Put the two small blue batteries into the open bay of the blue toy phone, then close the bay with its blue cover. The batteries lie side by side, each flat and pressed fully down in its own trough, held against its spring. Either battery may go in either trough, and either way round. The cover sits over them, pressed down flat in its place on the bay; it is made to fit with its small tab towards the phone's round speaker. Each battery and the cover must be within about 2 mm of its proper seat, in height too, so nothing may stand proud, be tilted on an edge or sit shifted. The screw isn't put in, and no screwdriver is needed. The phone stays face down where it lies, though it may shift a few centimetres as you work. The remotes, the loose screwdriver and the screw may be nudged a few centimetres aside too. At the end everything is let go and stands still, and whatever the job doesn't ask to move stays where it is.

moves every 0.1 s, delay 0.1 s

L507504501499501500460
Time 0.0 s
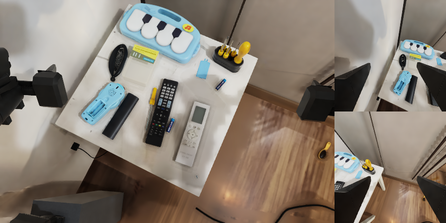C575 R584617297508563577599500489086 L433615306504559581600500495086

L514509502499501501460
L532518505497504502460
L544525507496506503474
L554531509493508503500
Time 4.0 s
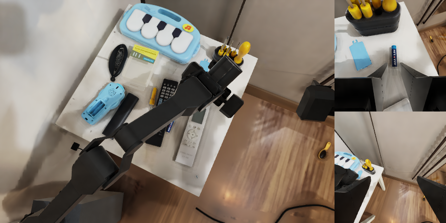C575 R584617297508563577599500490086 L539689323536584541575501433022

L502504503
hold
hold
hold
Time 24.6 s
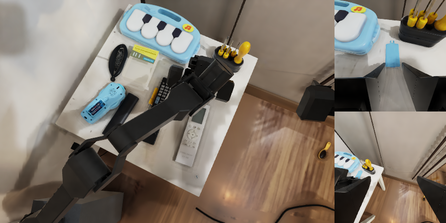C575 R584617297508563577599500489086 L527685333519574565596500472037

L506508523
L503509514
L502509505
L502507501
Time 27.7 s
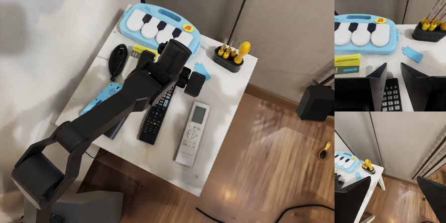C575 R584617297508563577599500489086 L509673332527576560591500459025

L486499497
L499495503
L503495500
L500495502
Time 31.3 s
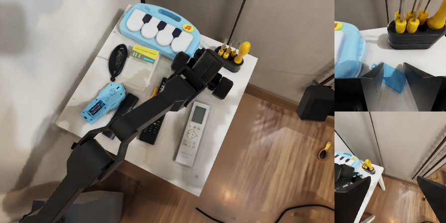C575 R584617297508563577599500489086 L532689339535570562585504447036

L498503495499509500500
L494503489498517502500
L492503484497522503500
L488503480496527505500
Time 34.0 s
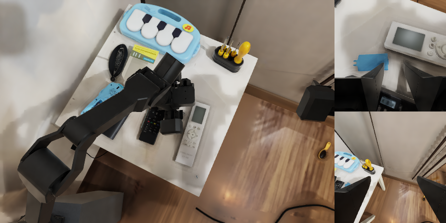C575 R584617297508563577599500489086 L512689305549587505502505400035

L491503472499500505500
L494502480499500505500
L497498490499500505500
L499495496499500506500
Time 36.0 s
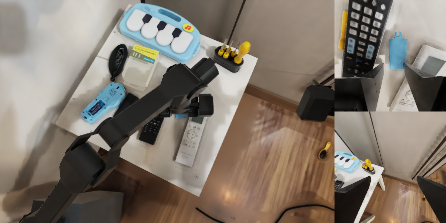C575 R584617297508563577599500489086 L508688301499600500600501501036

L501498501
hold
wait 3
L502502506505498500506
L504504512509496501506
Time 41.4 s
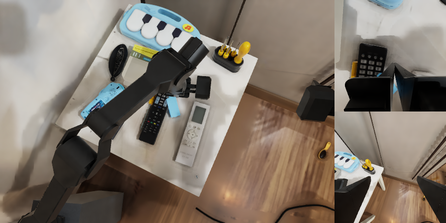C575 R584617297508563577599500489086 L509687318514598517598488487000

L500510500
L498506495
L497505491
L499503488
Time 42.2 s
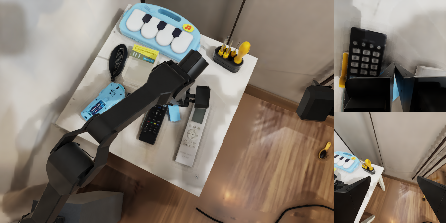C575 R584617297508563577599500489086 L509690311514598517598489487000

L504501483
L502502486
L502501488
L500496492
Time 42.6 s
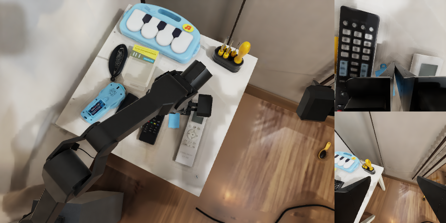C575 R584617297508563577599500489086 L511690306514598517598489487000

L499490496
L496485488496496502500
L492483479492491504500
L491489475488487506500
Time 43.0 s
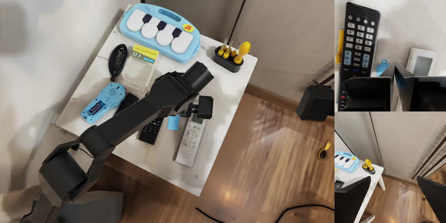C575 R584617297508563577599500489086 L509685301509599513599492493000

L491496475487485508500
L493500483491489506500
L495502488495494504500
L499501495
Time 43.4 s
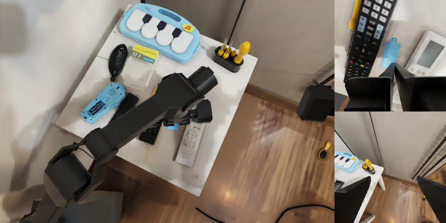C575 R584617297508563577599500489086 L506683293500600502600500508000

L499501498
hold
hold
L500502506500511500540
L500504511500522500540
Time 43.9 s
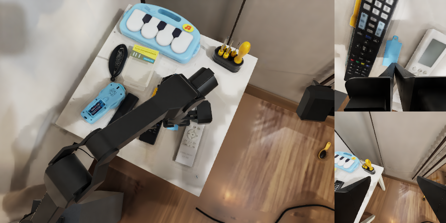C575 R584617297508563577599500489086 L506684294499600501600500506008

L499507509500519500533
L499511503500509500512
L495509501
L491506502
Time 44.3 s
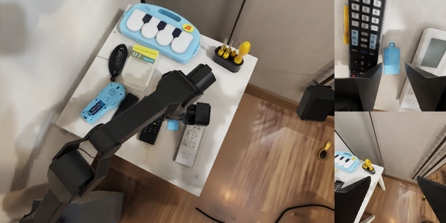C575 R584617297508563577599500489086 L505687296500600501599500487042

L490502503
L492500503
L495500501
hold
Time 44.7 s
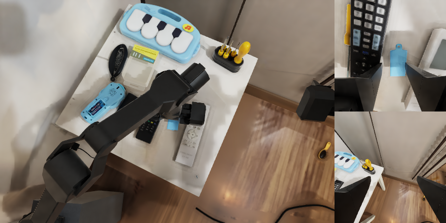C575 R584617297508563577599500489086 L502688297500600501599500487042

L505501498
L511502497
L509504497
L502506499
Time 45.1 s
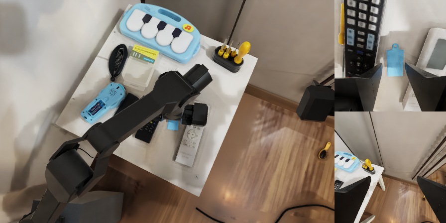C575 R584617297508563577599500489086 L504688296500600501599500487042

L498507500
L499507500
L500505500
L500504500
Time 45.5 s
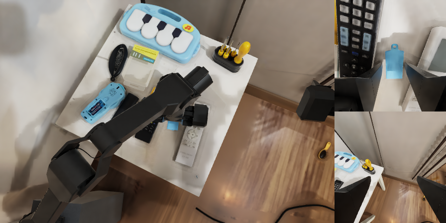C575 R584617297508563577599500489086 L504690296500600501599500487042

L500503500
L500502499
L499502499
L499502500
L500502500
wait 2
L500502500500500501500
L500502499500500502500
hold
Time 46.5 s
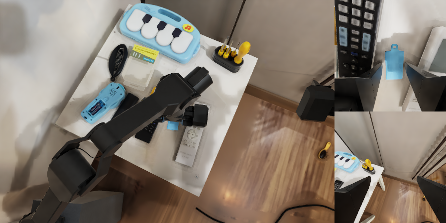C575 R584617297508563577599500489086 L504690296499600501599501487042

hold
hold
hold
L500501500499500500495
L500501500499500500495
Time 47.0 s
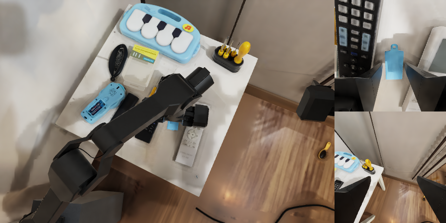C575 R584617297508563577599500489086 L505690296499600501599501487041

L499501500500500500495
L499501500500500500495
L499501500500500500495
L499502499499500500495
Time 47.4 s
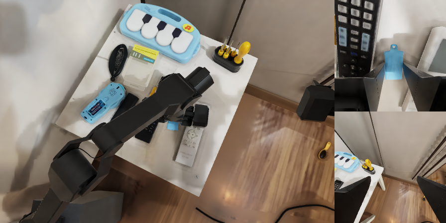C575 R584617297508563577599500489086 L505690296499600501599501487032

L499501500500500500495
L500501499500500500495
L499501500500500500508
hold
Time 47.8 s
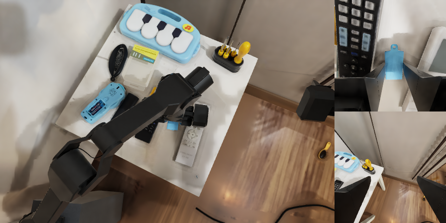C575 R584617297508563577599500489086 L504690296499600501599501487031

L500499500
L501498500
L500495500
L500494500
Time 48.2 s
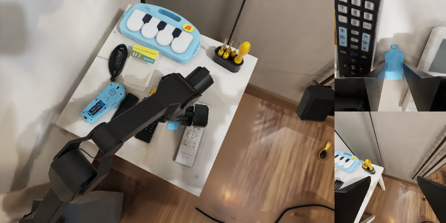C575 R584617297508563577599500489086 L504690296499600501599501487031

L500495500
L501497500
L501498501
hold
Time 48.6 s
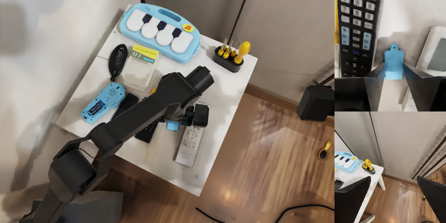C575 R584617297508563577599500489086 L505689296499600501599501487031

hold
hold
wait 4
L500494500
L500489500
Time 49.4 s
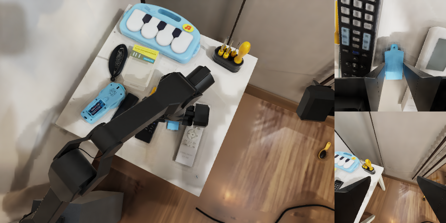C575 R584617297508563577599500489086 L505689296499600501599501487031

L500480500
L500475500
L489479501501502499500
L478486502501504499500
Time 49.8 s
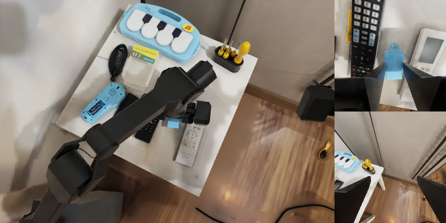C575 R584617297508563577599500489086 L504681296499600501599501486031

L461493504500510500500
L451496505500516500500
L445498505501521500500
L445499505502523500500
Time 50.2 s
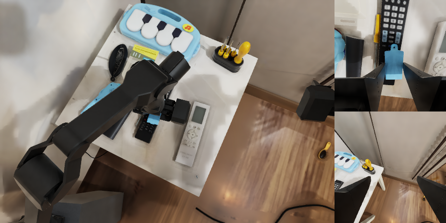C575 R584617297508563577599500489086 L485677299501600502595500467031

L445500505502524500500
L445501506502524500500
L445502505501521500500
L446503504501518501500
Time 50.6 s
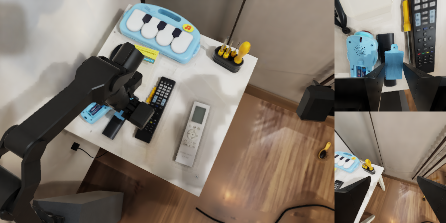C575 R584617297508563577599500489086 L466677302502600503581500442031

L454505504501511500500
L462507503500506500500
L476506502
L485506501
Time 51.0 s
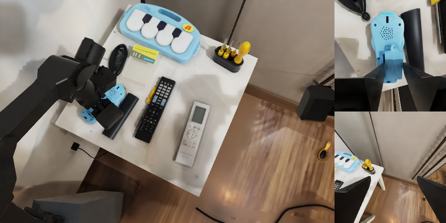C575 R584617297508563577599500489086 L447680304503600503572500431031

L494504500
L498501500
hold
hold
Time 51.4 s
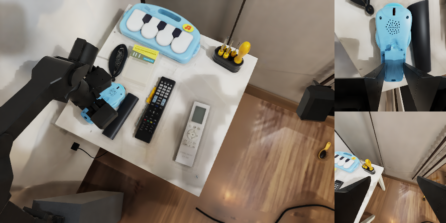C575 R584617297508563577599500489086 L446681304503600503572500431031

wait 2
L501502501
L500505501501499501500
L500507501
L500507500
L499504500
L500502499
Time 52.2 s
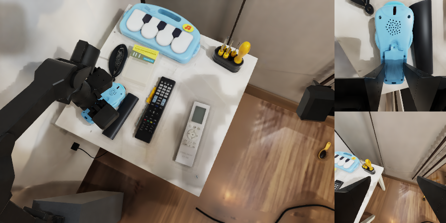C575 R584617297508563577599500489086 L446682304502600504573501431031

hold
hold
hold
L499500500500500500514
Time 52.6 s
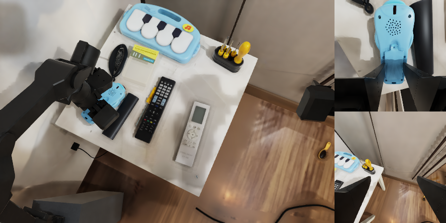C575 R584617297508563577599500489086 L446683304502600504573501431031

L500499501501500500507
L500495501500500500500
L500492501499500501495
L500491500498500501500
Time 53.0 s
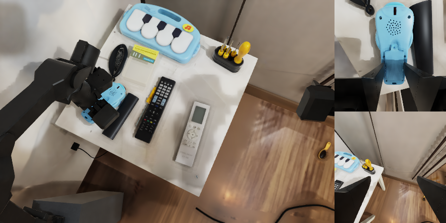C575 R584617297508563577599500489086 L446681305502600504573501431039

L498492500498500501500
L498495500
L499498500
hold
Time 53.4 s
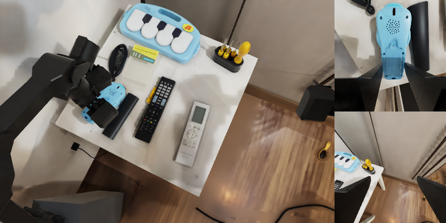C575 R584617297508563577599500489086 L446679304501600502573500431039

hold
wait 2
L500500500501500501460
L500501501501499501460
L500503501501499500476
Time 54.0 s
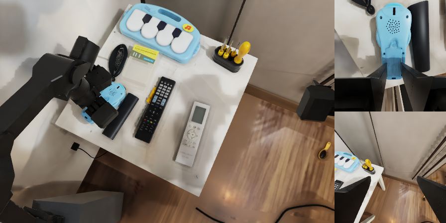C575 R584617297508563577599500489086 L446679304501600502573501431013

L500504500
L500506499
L500507500
L500507500
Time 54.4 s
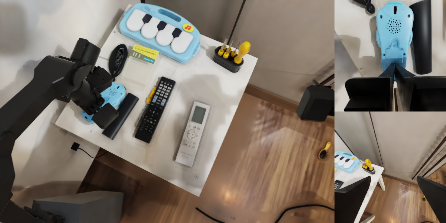C575 R584617297508563577599500489086 L446681304501600503573502432000

L500507500
L500506500
L500504500
L500500500
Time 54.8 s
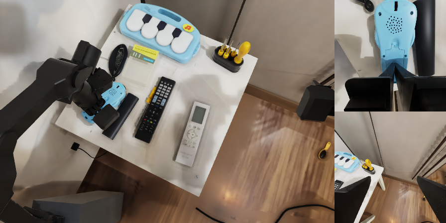C575 R584617297508563577599500489086 L446683304501600503573502432000

L500497500
L500492500
L500488500
L500491500
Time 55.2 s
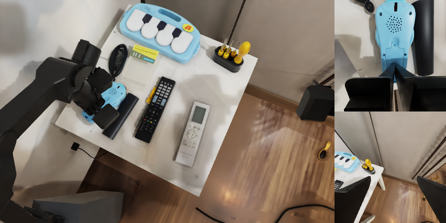C575 R584617297508563577599500489086 L446682304501600503573502432000

L500497500
hold
hold
L501491499500500500540
L501483498500500500540
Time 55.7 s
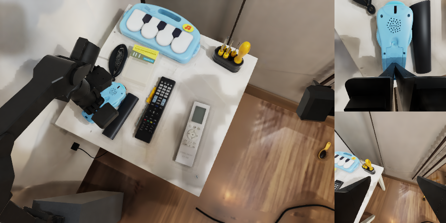C575 R584617297508563577599500489086 L446679304501600503573502432008

L503473492500500500540
L504469483499500500530
L504476484500500500512
L503487488500500500506
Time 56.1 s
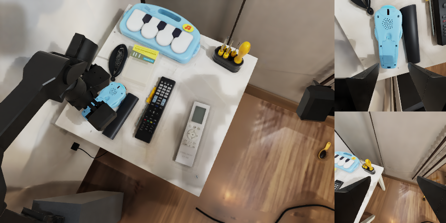C575 R584617297508563577599500489086 L447668299500600502573501431062

L501496494
L500499497
hold
hold
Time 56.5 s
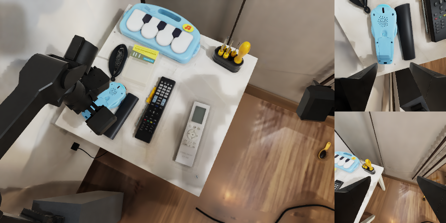C575 R584617297508563577599500489086 L447668298500600502573501431060

hold
hold
hold
hold
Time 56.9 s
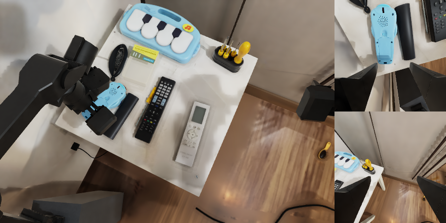C575 R584617297508563577599500489086 L447668298500600502573501431060

hold
hold
hold
hold
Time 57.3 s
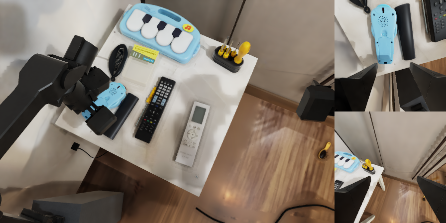C575 R584617297508563577599500489086 L447668298500600502573501431060

hold
hold
hold
hold
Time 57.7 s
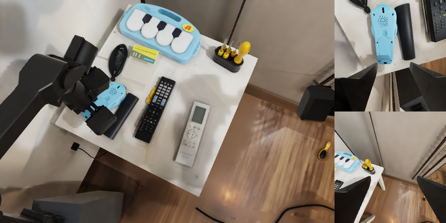C575 R584617297508563577599500489086 L447668298500600502573501431060

done
